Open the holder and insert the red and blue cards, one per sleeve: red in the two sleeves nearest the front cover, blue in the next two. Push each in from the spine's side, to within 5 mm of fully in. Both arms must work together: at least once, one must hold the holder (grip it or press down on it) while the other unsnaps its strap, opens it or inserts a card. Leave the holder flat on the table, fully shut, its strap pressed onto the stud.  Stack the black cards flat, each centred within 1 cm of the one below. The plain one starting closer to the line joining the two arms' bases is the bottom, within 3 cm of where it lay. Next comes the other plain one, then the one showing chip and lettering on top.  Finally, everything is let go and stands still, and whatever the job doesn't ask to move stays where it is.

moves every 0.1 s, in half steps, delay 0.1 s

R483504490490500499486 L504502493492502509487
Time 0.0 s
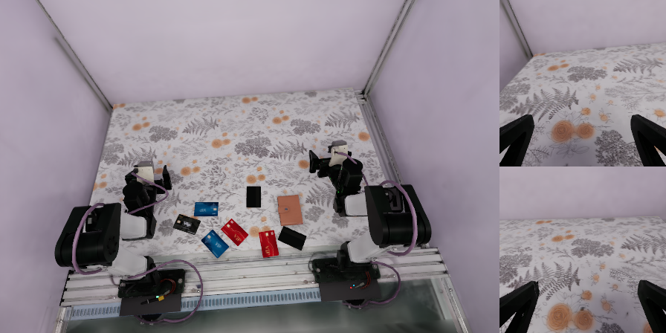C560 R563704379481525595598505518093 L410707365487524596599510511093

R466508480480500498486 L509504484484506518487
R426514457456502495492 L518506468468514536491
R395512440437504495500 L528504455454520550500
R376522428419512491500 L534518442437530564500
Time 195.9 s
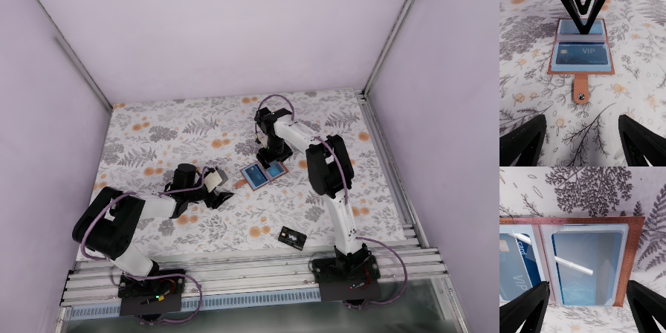C560 R520725376501600495586502551073 L477721352572555542552498414070

R501466520510500501500
R500466524513500501500
R498466526513500501500
R500468524513500501500
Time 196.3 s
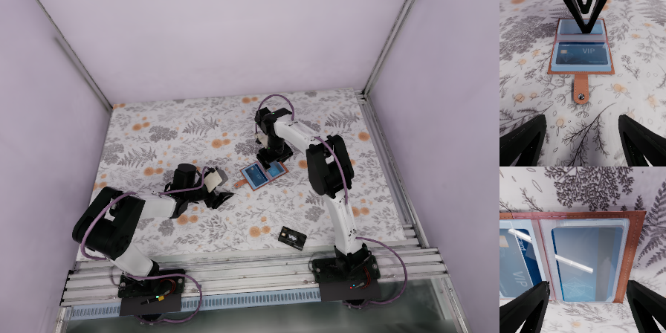C560 R520725375501600494586502551073 L477721352572555542552498414070

R501474520510500501500
R505482510506500500500
R503486506
R502486504
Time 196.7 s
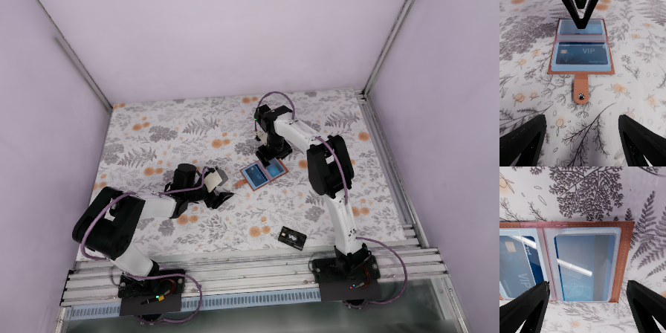C560 R519723377501600497586501552073 L477721352572555542552498414070

R500488503
R500492503
R499496501
hold
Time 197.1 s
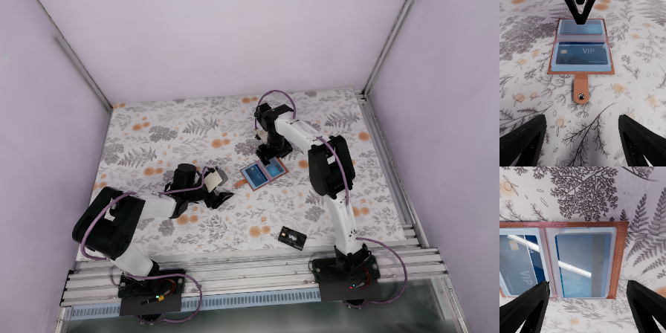C560 R519721378501600499586500552073 L477721352572555542552498414070

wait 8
R488502492
R478502485
R452502470
R426502454
R412504445
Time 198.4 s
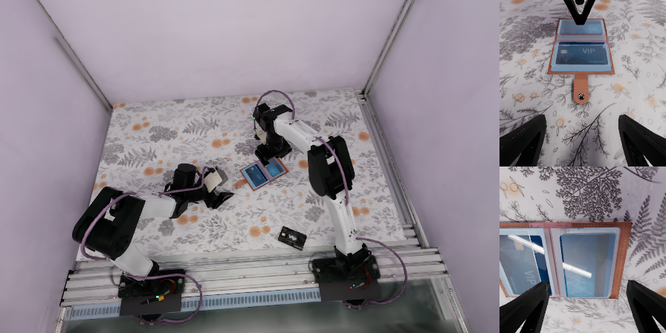C560 R517721377500600499585500552073 L477721352572555542552498414070

R414508446
R445512466
R471518482499508499500
R490520493499508499500
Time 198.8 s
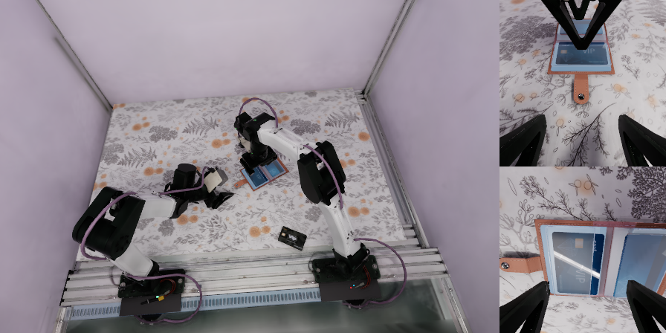C560 R505720369500600499583500555073 L477721352572555542552498414070

R496520496499506499500
R498520496497506497500
R498520496497506497500
R498520496497504497500
